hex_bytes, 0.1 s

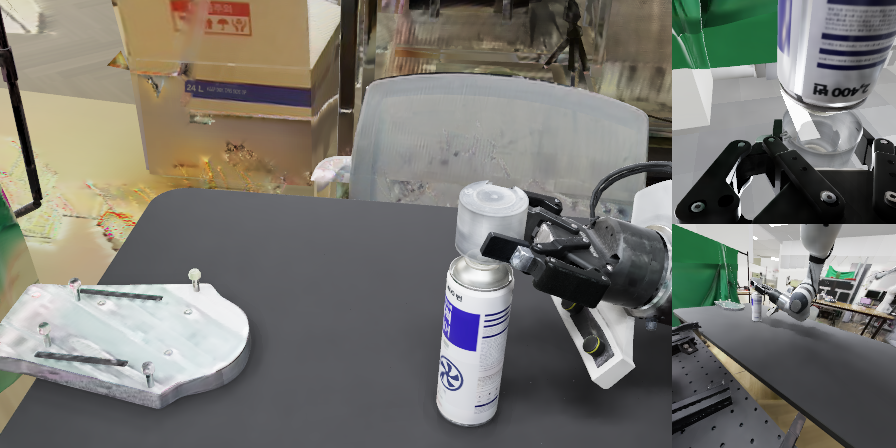R 126 397 626, -93 -35 -9, 10 0 -100, 58. Camera 617, 0 54 84, 100 0 0

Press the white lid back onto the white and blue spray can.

83A7EA7FD7FF80E80CC81
